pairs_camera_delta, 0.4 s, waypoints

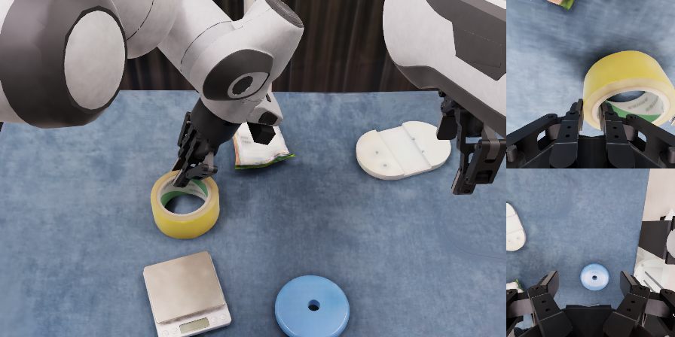R 223 -12 702, 0 65 76, 2 76 -65, 72. L -117 6 1039, -48 67 56, 26 73 -64, 18. Camera 835, 0 -66 -75

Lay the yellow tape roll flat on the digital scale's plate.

R: position x=-2 y=-11 z=+111 rotation rx=-0.2 ry=-18.9 rz=-21.8 grip=-1 | L: grip=-18
